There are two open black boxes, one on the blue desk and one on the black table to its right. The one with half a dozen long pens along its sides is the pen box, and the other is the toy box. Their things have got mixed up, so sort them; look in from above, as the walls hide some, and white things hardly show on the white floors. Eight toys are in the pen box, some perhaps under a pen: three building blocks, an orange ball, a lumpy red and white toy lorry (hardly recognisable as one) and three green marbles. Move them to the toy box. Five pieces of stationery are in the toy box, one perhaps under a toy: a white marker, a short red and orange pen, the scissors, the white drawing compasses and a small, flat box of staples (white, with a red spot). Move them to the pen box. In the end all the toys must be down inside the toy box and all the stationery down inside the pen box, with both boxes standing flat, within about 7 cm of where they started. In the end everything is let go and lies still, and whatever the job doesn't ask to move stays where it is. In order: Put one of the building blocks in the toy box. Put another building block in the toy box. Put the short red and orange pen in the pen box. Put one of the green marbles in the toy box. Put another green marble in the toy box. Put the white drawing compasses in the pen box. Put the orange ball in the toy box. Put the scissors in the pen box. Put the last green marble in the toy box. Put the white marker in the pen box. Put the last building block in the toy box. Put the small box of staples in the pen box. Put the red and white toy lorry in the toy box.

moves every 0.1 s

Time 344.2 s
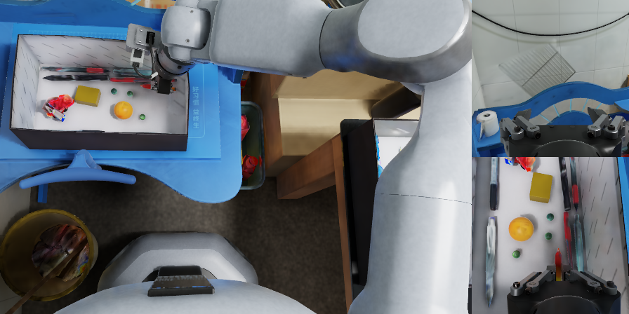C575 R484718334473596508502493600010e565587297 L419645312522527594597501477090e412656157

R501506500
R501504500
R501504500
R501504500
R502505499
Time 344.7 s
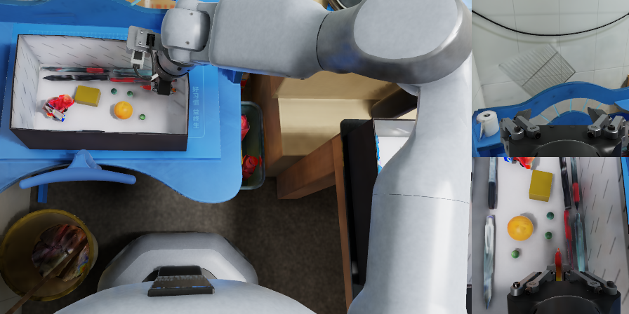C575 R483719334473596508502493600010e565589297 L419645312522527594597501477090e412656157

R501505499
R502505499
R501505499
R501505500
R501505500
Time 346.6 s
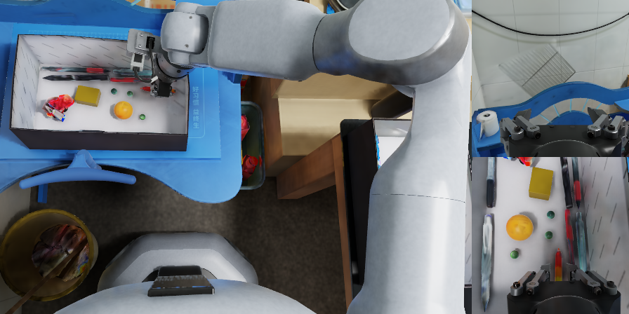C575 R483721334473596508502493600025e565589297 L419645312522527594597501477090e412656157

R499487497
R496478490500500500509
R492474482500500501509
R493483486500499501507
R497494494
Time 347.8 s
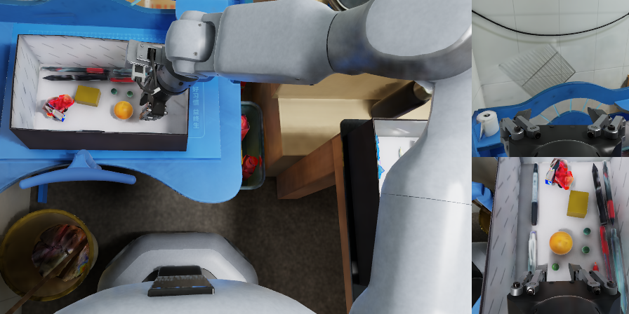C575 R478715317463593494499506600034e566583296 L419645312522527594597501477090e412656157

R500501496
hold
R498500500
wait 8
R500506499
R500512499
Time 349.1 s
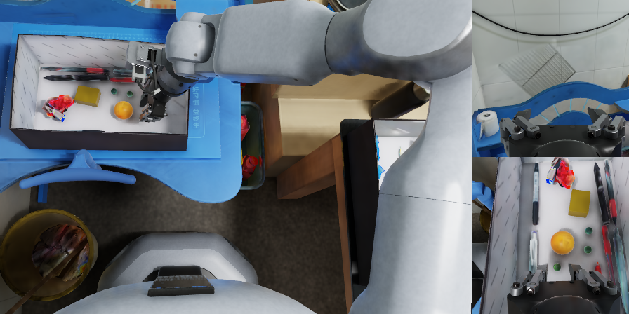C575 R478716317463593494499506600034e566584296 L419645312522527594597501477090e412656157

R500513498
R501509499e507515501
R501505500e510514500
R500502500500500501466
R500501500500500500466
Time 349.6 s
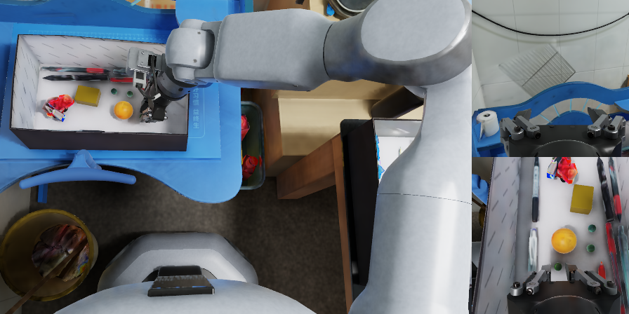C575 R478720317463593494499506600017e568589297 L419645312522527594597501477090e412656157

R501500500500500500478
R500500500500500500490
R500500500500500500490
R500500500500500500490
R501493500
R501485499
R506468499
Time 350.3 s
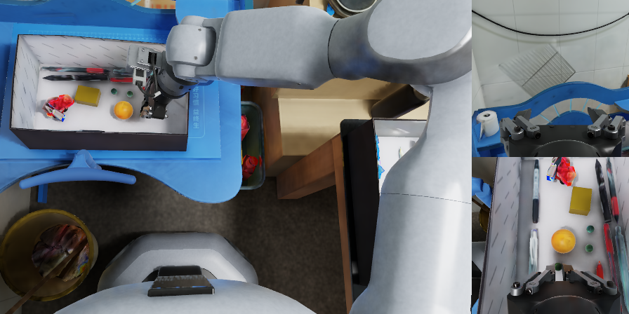C575 R479716317464593494499506600011e570586296 L419645312522527594597501477090e412656157

R510457497
R519450497
R526449493
R535451492
R539455491
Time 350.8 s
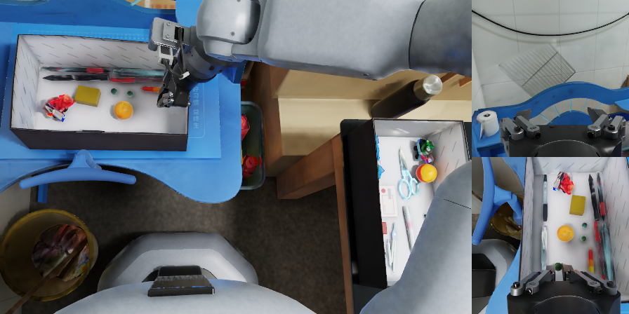C575 R491691315463593494499506600011e583568288 L419645312522527594597501477090e412656157

R537466492e523462474
R531474493e515467477
R519487495
R507497498
R501501497
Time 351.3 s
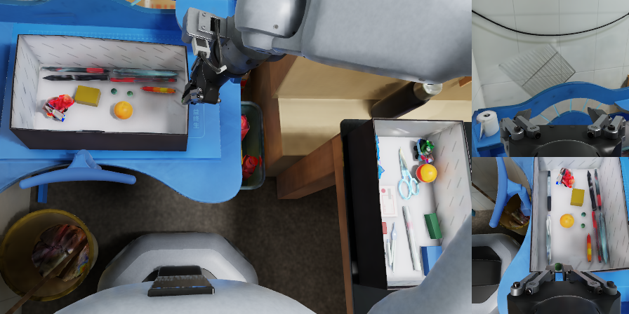C575 R501683313463593494499506600011e590558280 L419645312522527594597501477090e412656157

hold
hold
R507500500500500499490e501497498
R526499505502500496490e505490491
R552496511504501492490e510480482
R575492513504504489490e515472472
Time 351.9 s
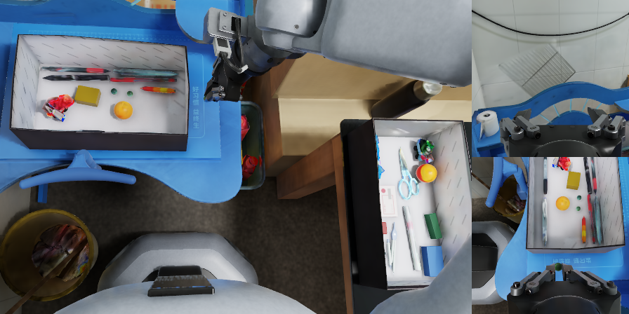C575 R516682316471596498500503600011e593553275 L419645312522527594597501477090e412656157

R593488511504505487490e518468464
R605483504504506486490e521467456
R609479494503508487490e523468449
R607478483501509488490e523473445
R599480472500510490490e523479444
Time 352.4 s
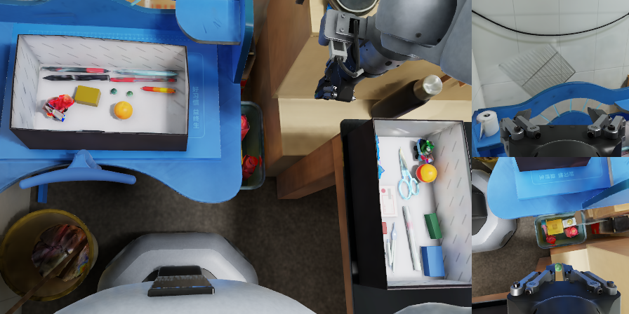C575 R569673315494600505512496599011e604538252 L419645312522527594597501477090e412656157

R587483463499510493490e522484444
R571488457498509496490e520490447
R556493457497508498490e517496453
R540497461497506499490e515500462
R526499470498504500490e511502472
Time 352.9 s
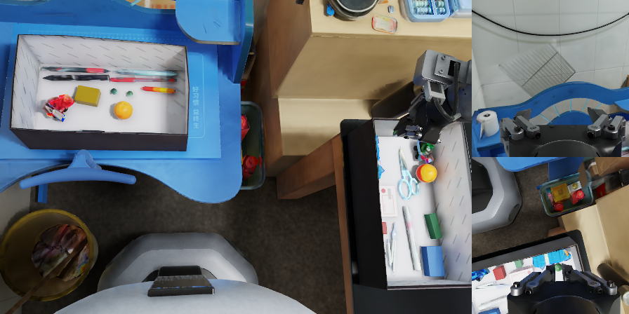C575 R601669296501600501525499597011e613534229 L419645312522527594597501477090e412656157

R512500482e506501483
R504500493e503501494
R500500498
hold
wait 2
R503511501e506507506
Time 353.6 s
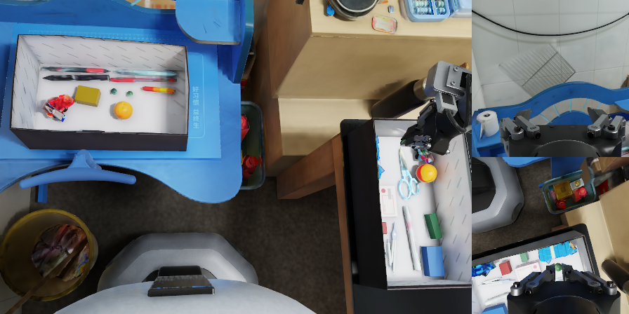C575 R603669293500600501525499597011e616537226 L419645312522527594597501477090e412656157

R511538504e519525519
R521568503499500501490e532546529
R527585495e537559527
R527582487e532558518
R519557485499502500490e520540508
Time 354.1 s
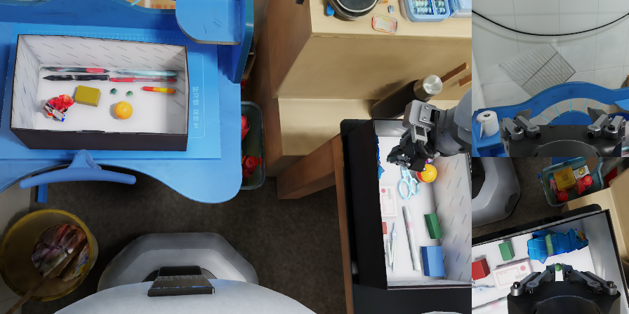C575 R613703290500600500525500597011e629557235 L419645312522527594597501477090e412656157

R509524493e508516503
R503504501
R502499503
R502500502
R502499502
R502499501
R502500501
hold
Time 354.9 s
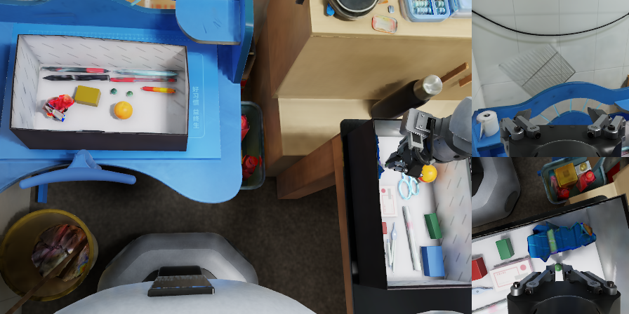C575 R615706290500600500526500597011e630560236 L419645312522527594597501477090e412656157

hold
hold
hold
R500504500
R500507500
R500506500
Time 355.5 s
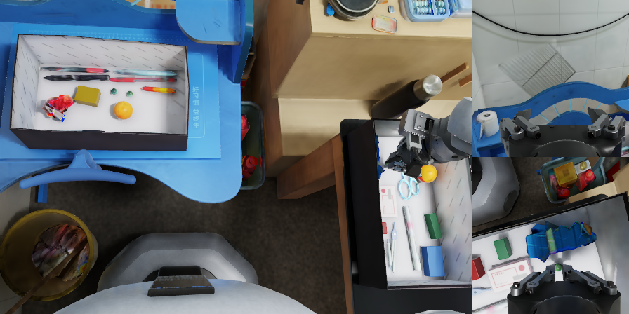C575 R615708290500600500526500597011e631561237 L419645312522527594597501477090e412656157

R500505500
R500503500500500500516
R500501499500500500516
R500500500500500500513
hold
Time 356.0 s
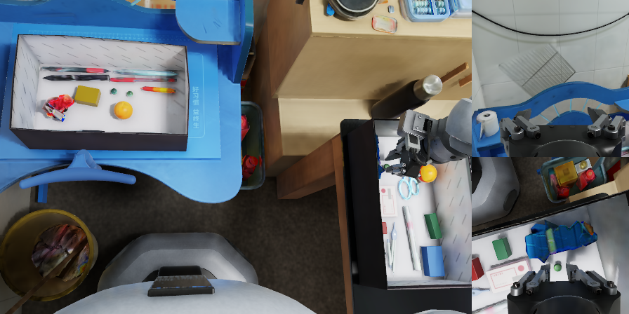C575 R615709290500600500526500597026e631562237 L419645312522527594597501477090e412656157

hold
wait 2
R499493500
R499486500
R496471500
R493459500
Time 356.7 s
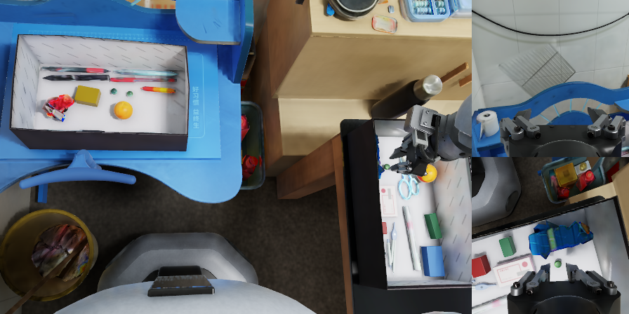C575 R615700290500600499526501597026e629556234 L419645312522527594597501477090e412656157

R486451502501500500509
R481449502501500500509
R472451502500499500506
R467455503
R467465504
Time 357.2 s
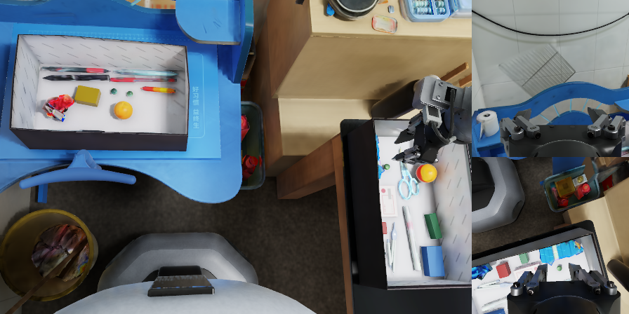C575 R603677291501600500526500596034e621542227 L419645312522527594597501477090e412656157

R471474503e481478500
R483487500e486485502
R495495500
hold
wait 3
R496499504e498498504
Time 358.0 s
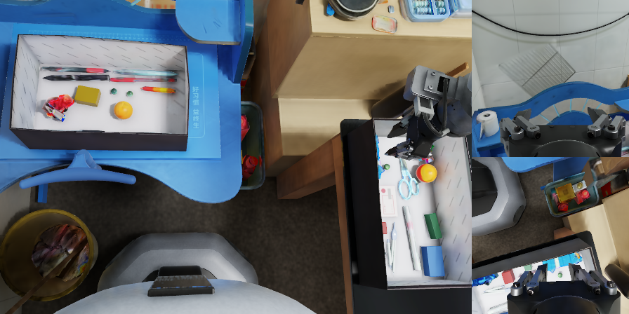C575 R597671292500600500526500597034e616537229 L419645312522527594597501477090e412656157

R487496518502499502500e490494515
R473492538503497503500e479490531
R454492554504495505500e470490547
R427496564504492509500e462495560
R399502563503490513500e455503568
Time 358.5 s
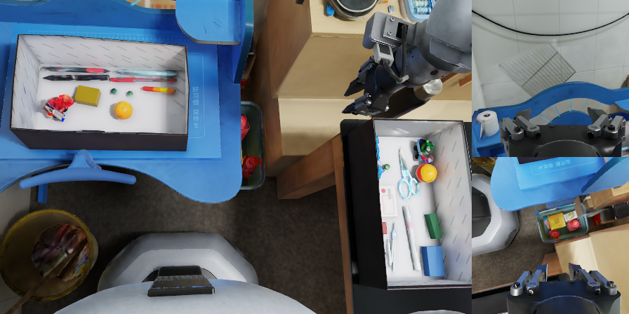C575 R570669314488599504518498598034e603535247 L419645312522527594597501477090e412656157

R374508555502488517500e451513571
R356512539500488521500e451523568
R352512521498490522500e453530561
R364509506497492522500e459533550
R391505497496494518500e468529537
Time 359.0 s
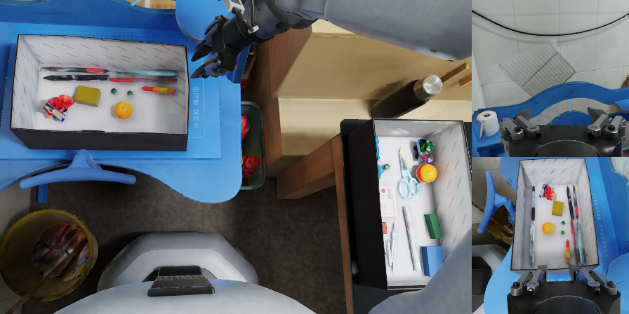C575 R500673325452588497501504600034e580545276 L419645312522527594597501477090e412656157

R435503496497497511500e480520522
R474500500499499505500e492508508
R495500502
hold
hold
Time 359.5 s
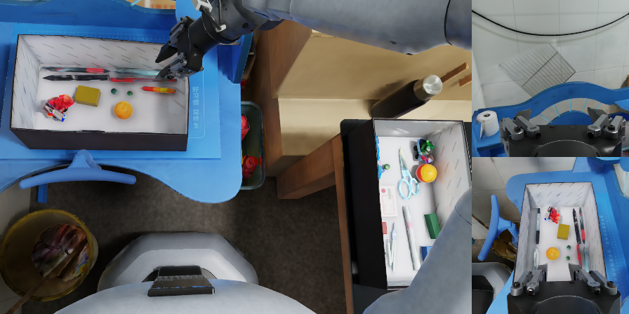C575 R489673324446584494498506600034e575551282 L419645312522527594597501477090e412656157

hold
R497506502e498505504
R491520507500499499500e495518513
R483538512e491536523
R475553515501499500500e488552529
R471562513e486563529
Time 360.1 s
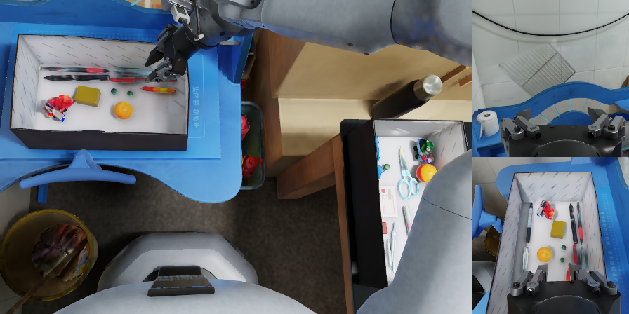C575 R481690329447585494497505600034e572565290 L419645312522527594597501477090e412656157

R470565509e485567525
R472561506499501501500e486565518
R478550504e489554511
R486531503500502501500e493534505
R494512502e498513502
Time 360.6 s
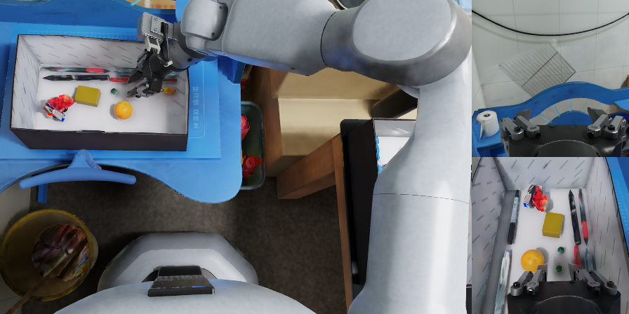C575 R471714330446584494498506600034e566590297 L419645312522527594597501477090e412656157

R499502502
R500499502
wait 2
R500506501
R500512500
R499516498
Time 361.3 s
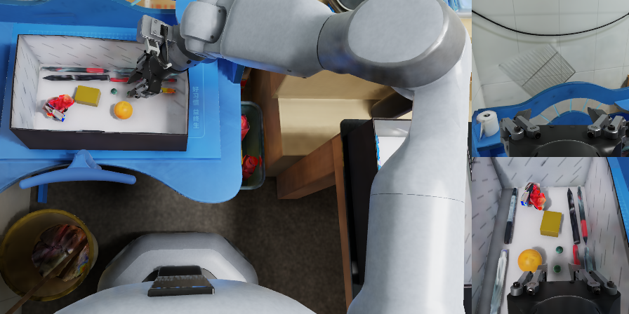C575 R470717331446584494498506600034e566593297 L419645312522527594597501477090e412656157

R500514499e505520500
R501509500e509518499
R500504500
R499501500499500500466
R500501500499500500466
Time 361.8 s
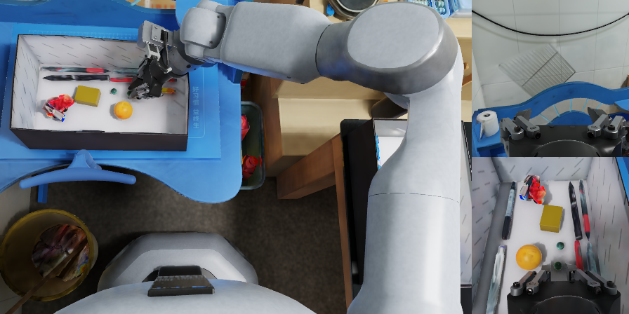C575 R470720331446584494498506600018e567598297 L419645312522527594597501477090e412656157

R500500501500500500478
R500501499500500500489
R500501499500500500489
R500500499500500500489
R500494499
R500487499
R503471500e517487497
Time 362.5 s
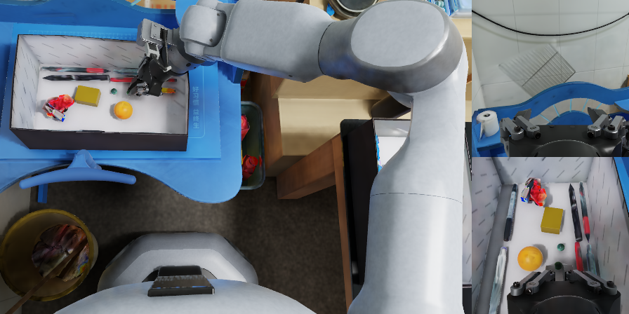C575 R471717330447584494498506600012e569595297 L419645312522527594597501477090e412656157

R506460499e523481495
R510452496
R515450493
R523452490
R526455488
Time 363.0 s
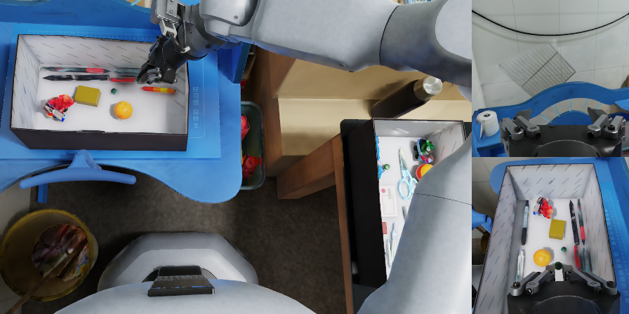C575 R479694328446584494499506600012e583582292 L419645312522527594597501477090e412656157

R530459486
R533461485
R531470487
R526477489
R515489492
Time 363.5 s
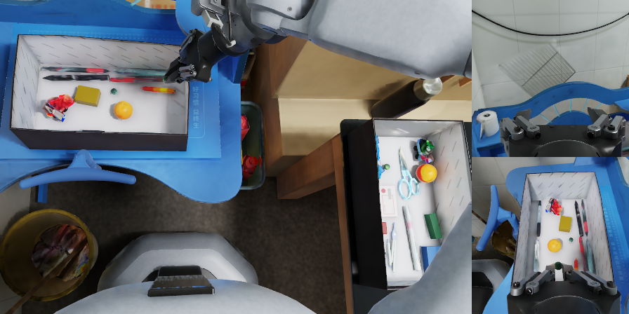C575 R493679323446584494499506600012e597570283 L419645312522527594597501477090e412656157

R505496498
hold
hold
hold
R503501498499500499490e499498500
R509505496498501497490e498493499
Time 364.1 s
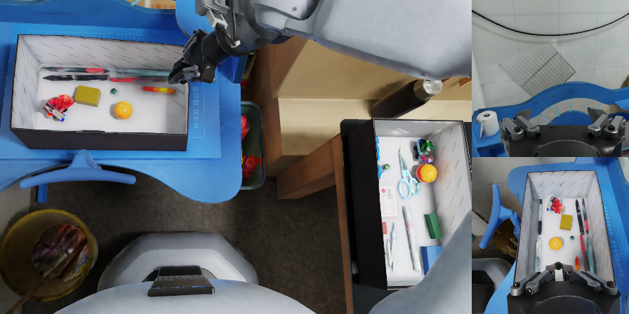C575 R495679322447584494499507600012e598569281 L419645312522527594597501477090e412656157

R519509494497504494490e496487497
R530512491495506492490e494480495
R540513490494507490490e493475493
R551514490494509487490e491471490
R561511489493512486490e490467487
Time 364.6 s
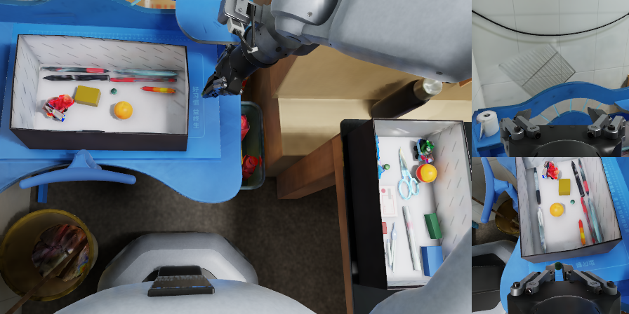C575 R514685317461592491514516598012e594557278 L419645312522527594597501477090e412656157

R570507489493516485490e489464484
R579502490494519484490e488462480
R584496489495521484490e487462477
R587490488495523485490e486463474
R587483486496525486490e486464472
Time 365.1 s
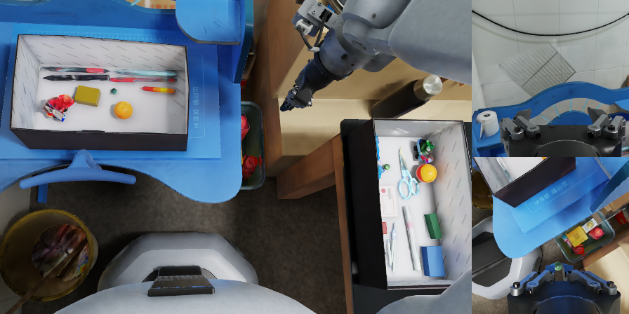C575 R555684312483598491553517583012e588539267 L419645312522527594597501477090e412656157

R585477484498527487490e486466469
R580472482500527489490e487468468
R574470480500527490490e488472468
R566470479501527492490e489476469
R556472480503524494490e489479471
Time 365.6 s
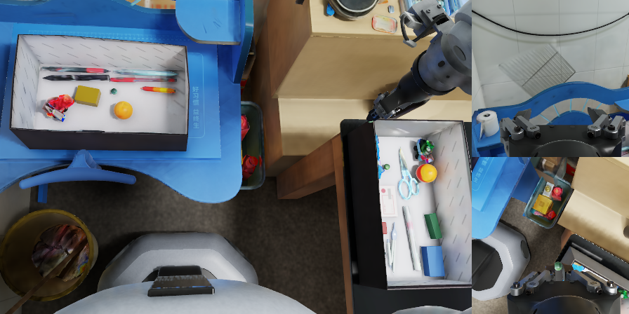C575 R592669303496600496587505548012e582525252 L419645312522527594597501477090e412656157

R546475480503521495490e491483474
R536479482502518497490e493487479
R525484487502513498490e495491484
R515491492501508499490e497495490
R505496496e499498496
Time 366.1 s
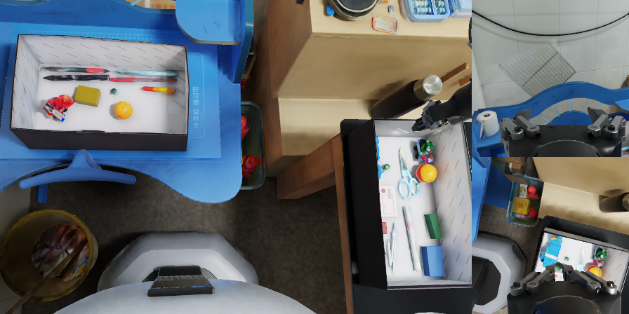C575 R606661297500600499597500526012e579520243 L419645312522527594597501477090e412656157

R501499499
hold
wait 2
R501510502e503504507
R507535505500498501490e511517528
R515566505e521535550
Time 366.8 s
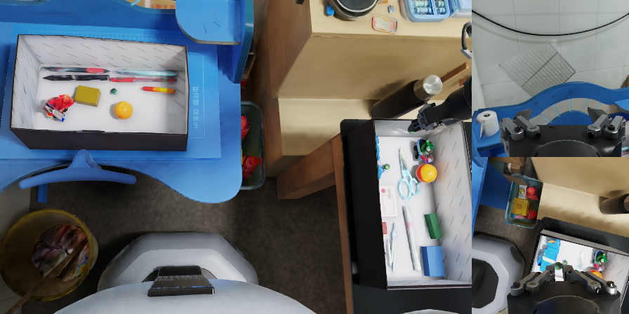C575 R608671299500600501596500527012e582524250 L419645312522527594597501477090e412656157

R522587498e528550560
R524591489e529558556
R523579483499502499490e524555544
R517552485e515538526
R508522492e507517511
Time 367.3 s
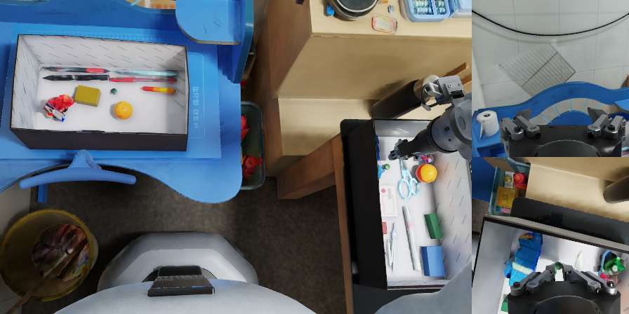C575 R618706294500600499597500526012e592546271 L419645312522527594597501477090e412656157

R503505500
R501500503
hold
hold
hold
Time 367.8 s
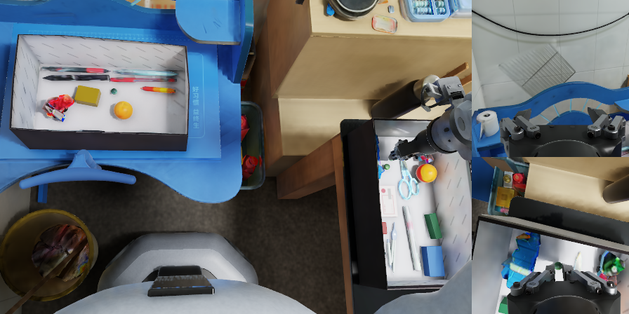C575 R618706294500600500597500526012e593547272 L419645312522527594597501477090e412656157

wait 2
R500504500
R500507500
R500507499
R500505500
R500502500500500500516
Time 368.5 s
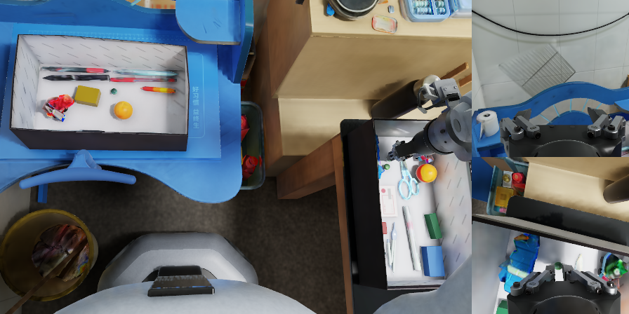C575 R618709294500600500597500526013e593549273 L419645312522527594597501477090e412656157

R500501500500500500516
R500500500500500500513
hold
hold
hold
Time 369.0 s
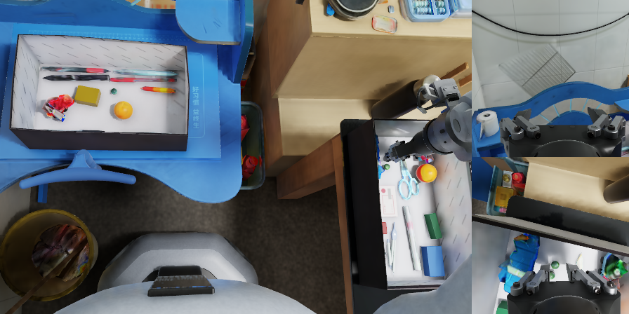C575 R618709294500600500597500526026e593548272 L419645312522527594597501477090e412656157

hold
R500493499
R500487499
R500473494
R499462488
R500456479500500500516
